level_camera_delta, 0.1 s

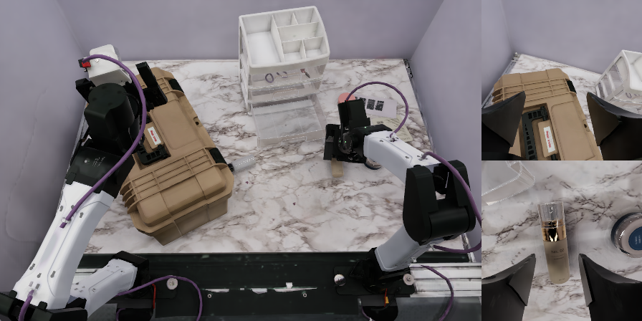R 291 906 517, 6 88 47, 99 -1 -11, 60. L -232 568 504, -17 8 98, 97 -18 19, 87. Camera 952, 0 87 49, 100 0 0

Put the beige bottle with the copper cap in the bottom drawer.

R498516506503502499499 L500500500
